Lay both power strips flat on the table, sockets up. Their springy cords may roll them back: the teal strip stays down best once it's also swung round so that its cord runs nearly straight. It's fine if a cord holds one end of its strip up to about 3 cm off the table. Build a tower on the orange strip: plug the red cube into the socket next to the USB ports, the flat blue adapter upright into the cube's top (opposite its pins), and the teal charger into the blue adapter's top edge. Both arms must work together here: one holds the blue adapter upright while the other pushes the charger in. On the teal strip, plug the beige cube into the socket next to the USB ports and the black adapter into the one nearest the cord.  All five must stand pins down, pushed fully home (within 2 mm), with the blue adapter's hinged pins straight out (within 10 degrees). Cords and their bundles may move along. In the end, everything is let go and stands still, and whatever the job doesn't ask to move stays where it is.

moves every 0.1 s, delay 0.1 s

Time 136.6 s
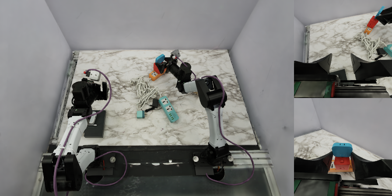C561 R519708436437490577578500563064 L437694378522535591597500477068

R500503500
hold
hold
hold
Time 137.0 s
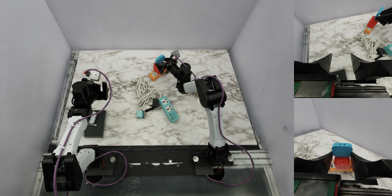C561 R519709436437491577578500563064 L437694378522535591597500477068

R500503500499500500490
R500507500498499499490
R500510499497499499490
R500513499496499498490
R499517499495499498490
R500520498494499498490
R500527497492499497490
R500533496490499496490
R500539495488498496490
R500546494486498495490
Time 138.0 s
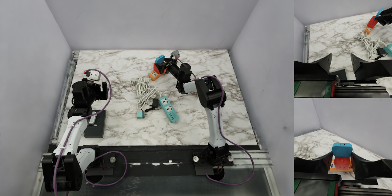C561 R519709436437490577577500563064 L437694378522535591597500477068

R500545494486498495490
R500545494486499495490
R499531496490499496490
R499516498493499498490
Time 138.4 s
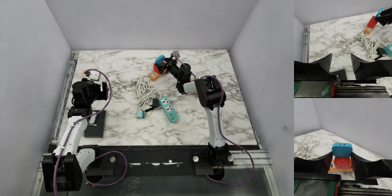C561 R519709436437490577577499564064 L437694378522535591597500477068

R499517499493499498490
R499518499493499498490
R499518498493499498490
R499518498493499498490
R499518498493499498490
R499518498493499498490
R499517498493499498490
R499517499493499498490
R499517499493499498490
R499517499493499498490
R499516498494499498490
R500515498494499498490
R500514498495500498490
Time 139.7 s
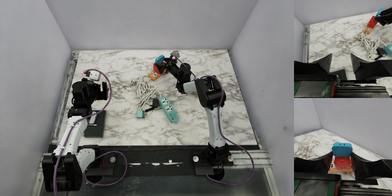C561 R519709436436490576577500564065 L437694378522535591597500477068

R500514498495500498490
R500514498495500498490
R500514498495500498490
R501513498495500498490
R501513498495500498490
R501513498495500498490
R500514498495500498490
R500514498495500498490
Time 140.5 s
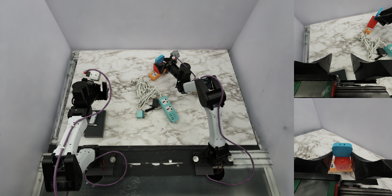C561 R519709436436491576577500564065 L437694378522535591597500477068

R500513498495500498490
R501516498494496497490
R501519498492492495490
R501526497490492494490
R501532495489494494490
R502538493489497495490
